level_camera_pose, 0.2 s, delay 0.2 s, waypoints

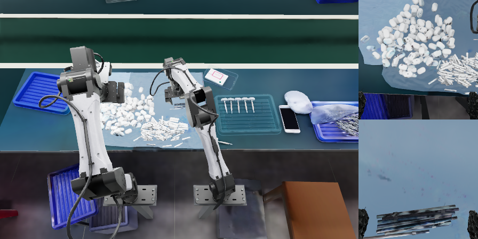R 16 924 626, 15 99 0, 99 -15 7, 93. L -242 624 446, -3 87 48, 100 1 3, 94. Camera 945, 1 87 49, 100 -1 0
R504731407515599500599485507093 L440656361497587548600501503094

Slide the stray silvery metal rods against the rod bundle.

R498728400514599499599486508094
